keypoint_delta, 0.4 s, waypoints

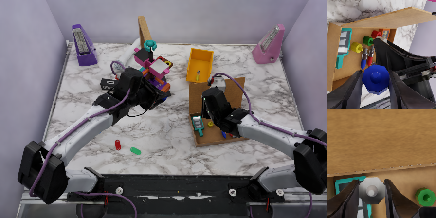R 190 836 492, -7 61 79, 100 2 7, 22. L 6 732 476, 53 57 62, 49 -81 32, 23. Camera 936, 1 87 50, 100 -1 0

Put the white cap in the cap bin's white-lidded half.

R470410525412471467377469495 L500500500494510496506490504
